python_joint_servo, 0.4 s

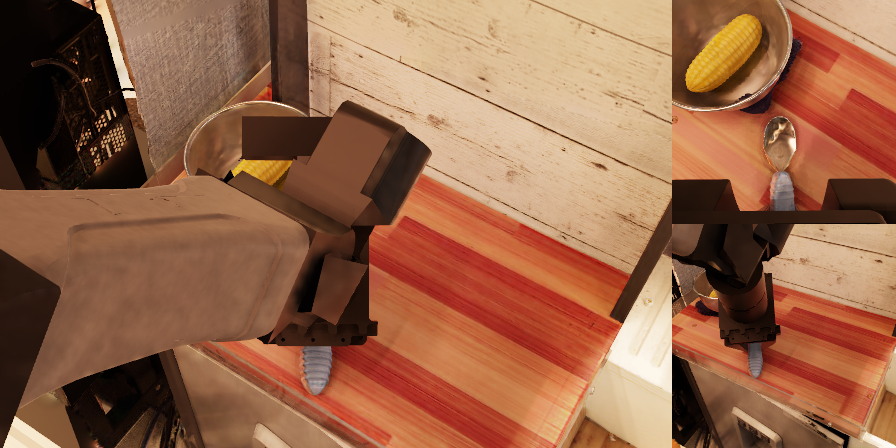R joints 0 88 42 -16 -18 -29, 305 33 19, 45 31 -84, 55 -83 -1, 19. Camera 43 -160 608, 49 32 -81, 55 -83 0
arm.servo_j([0.004, 1.543, 0.737, -0.276, -0.312, -0.502])
arm.gripper.move(0.019)

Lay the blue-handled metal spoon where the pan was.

arm.servo_j([-0.039, 1.338, 0.851, -0.612, -0.333, -0.542])
arm.gripper.move(0.046)
